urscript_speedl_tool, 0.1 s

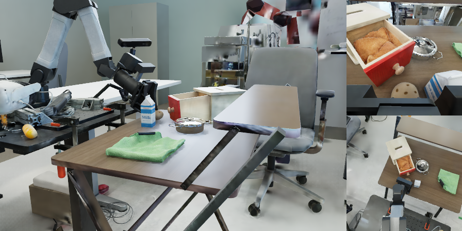R -74 226 1010, 78 50 -39, -43 -4 -90, 41. Camera 250, 0 22 98, 100 0 0

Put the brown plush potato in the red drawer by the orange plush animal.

speedl(in_tool([-0.002, -0.001, 0.011, 0.00, 0.00, 0.00]), a=5)
rq_move(164)
